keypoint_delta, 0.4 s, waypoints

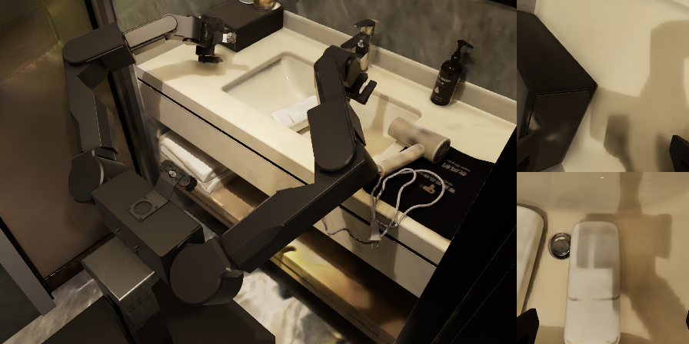R 247 670 956, 32 85 42, 78 1 -62, 99. L -122 690 1251, 44 64 63, -12 73 -67, 89. Base. Camera 760, 0 71 70, 100 0 0

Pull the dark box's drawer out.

R495483464513481524520480517 L424513555504489530553456477 B500500500
